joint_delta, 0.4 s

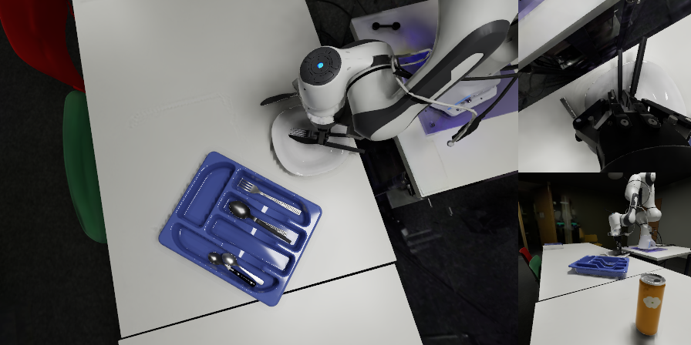R joints 17 13 -11 -150 12 148 24, 360 35 46, -26 3 -97, 47 88 -10, 22. Camera 626 272 817, -7 -21 -97, -96 26 1

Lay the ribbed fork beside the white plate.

R533447504578448398629499
